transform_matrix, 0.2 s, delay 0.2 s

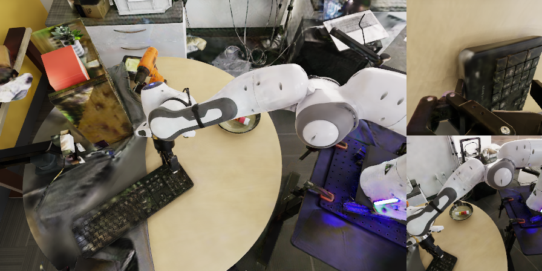R 680 240 36, -31 41 -86, -78 41 47, 87. Camera 431 450 915, 21 -41 -89, -89 -45 0
matrix: -0.545 -0.781 -0.305 0.680 -0.816 0.409 0.409 0.240 -0.194 0.472 -0.860 0.036; gripper: 0.087

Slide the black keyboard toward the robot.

matrix: -0.536 -0.721 -0.439 0.623 -0.840 0.508 0.190 0.250 0.086 0.471 -0.878 0.034; gripper: 0.088
